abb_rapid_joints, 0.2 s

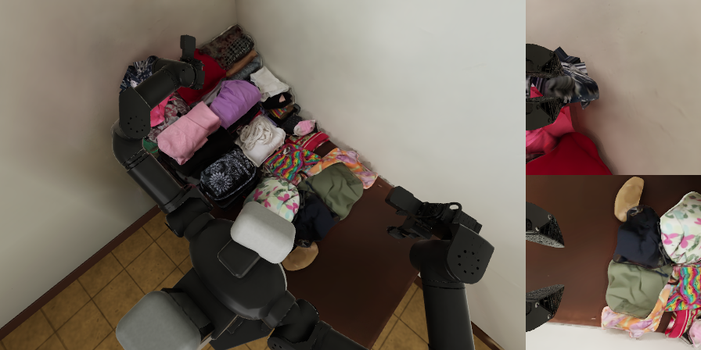R joints -158 -60 125 -108 -38 34 86, 436 -266 449, 18 19 -96, 97 14 21, 49. L joints -4 132 -17 -86 147 35 78, 322 786 473, -11 93 -36, 75 -16 -64, 18. Camera 4 -98 1250, 30 28 -91, 68 -73 0
T_ROB_R: MoveAbsJ [-158.0,-59.8,124.9,-108.3,-38.2,33.6,86.2], vmax, fine, tool0;
T_ROB_R: g_MoveTo 48.9;
T_ROB_L: MoveAbsJ [-3.6,132.3,-16.6,-85.7,147.2,34.6,77.6], vmax, fine, tool0;
T_ROB_L: g_MoveTo 17.8;

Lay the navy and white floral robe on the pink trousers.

T_ROB_R: MoveAbsJ [-158.0,-59.8,124.7,-108.3,-38.2,33.6,86.2], vmax, fine, tool0;
T_ROB_R: g_MoveTo 49.5;
T_ROB_L: MoveAbsJ [8.0,136.0,-14.1,-82.5,149.6,34.1,75.5], vmax, fine, tool0;
T_ROB_L: g_MoveTo 0.0;
